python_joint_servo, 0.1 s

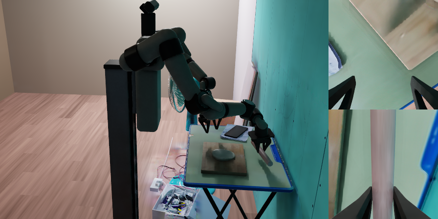R joints -28 11 -50 -77 -43 29 -65, 541 14 70, 9 18 -98, 97 20 13, 26. L joints -11 73 -48 -129 47 54 7, 321 220 77, 13 -12 -98, -68 -74 0, 72. Torso joints 720. Base. Camera 254 -1581 835, -9 93 -34, 100 10 0
right.servo_j([-0.483, 0.191, -0.871, -1.343, -0.745, 0.509, -1.129])
right.gripper.move(0.026)
left.servo_j([-0.198, 1.283, -0.843, -2.243, 0.813, 0.939, 0.116])
left.gripper.move(0.072)
torso.move(0.720)
base.move(0.000, 0.000, 0.000)

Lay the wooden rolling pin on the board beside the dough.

right.servo_j([-0.503, 0.294, -0.922, -1.439, -0.723, 0.412, -1.158])
right.gripper.move(0.015)
